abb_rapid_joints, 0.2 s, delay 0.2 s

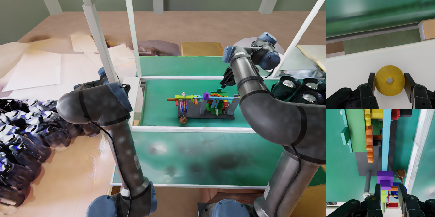R joints -97 -115 -70 -88 115 81, 650 -328 275, 0 43 -90, -100 -1 0, 26. L joints -68 -129 -82 -69 76 122, 688 293 32, -6 -29 -96, -99 17 1, 43. Camera -85 -1 914, 65 2 -76, 3 -100 -1
T_ROB_R: MoveAbsJ [-96.5,-115.1,-70.3,-87.8,115.2,81.5], vmax, fine, tool0;
T_ROB_R: g_MoveTo 25.6;
T_ROB_L: MoveAbsJ [-68.5,-128.9,-81.9,-68.5,75.6,121.6], vmax, fine, tool0;
T_ROB_L: g_MoveTo 42.7;

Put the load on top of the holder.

T_ROB_R: g_MoveTo 25.5;
T_ROB_L: MoveAbsJ [-68.5,-127.6,-81.1,-70.3,75.7,121.6], vmax, fine, tool0;
T_ROB_L: g_MoveTo 2.4;
